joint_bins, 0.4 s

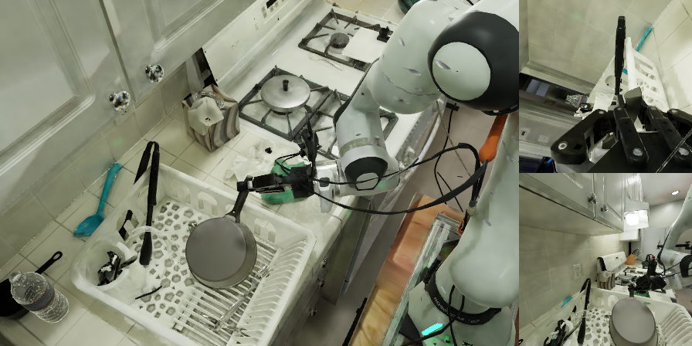R joints -15 13 -4 -157 127 103 74, 498 27 137, 84 52 -15, 11 -42 -90, 17. Camera 181 467 929, 31 -50 -81, -85 -52 0

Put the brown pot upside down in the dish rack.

128 128 128 128 127 127 128 127
